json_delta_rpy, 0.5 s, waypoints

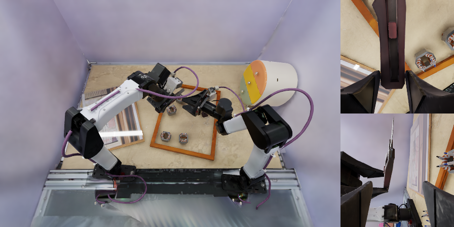R 336 -9 157, 51 86 -4, 8 -10 -99, 71. L 288 109 179, 30 -27 -91, -67 -74 0, 36. Camera -118 30 856, 48 4 -88, 9 -100 0

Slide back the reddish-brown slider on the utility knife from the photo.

{"right": {"position": {"x": -5.9, "y": 7.6, "z": -4.7}, "rotation": {"roll": 2.3, "pitch": 3.0, "yaw": 0.4}}, "left": {"position": {"x": 1.9, "y": -0.8, "z": 0.1}, "rotation": {"roll": -0.1, "pitch": -0.4, "yaw": 0.0}, "grip": 0.00}}
